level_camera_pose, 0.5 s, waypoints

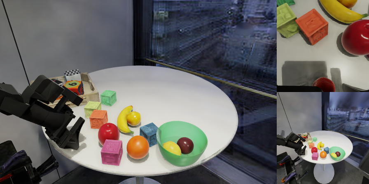R -230 431 442, 43 78 45, 71 1 -70, 74. Camera 455, 0 48 88, 100 0 0
R443608361543578545571501430074

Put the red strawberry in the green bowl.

R442608361543578545571501430025
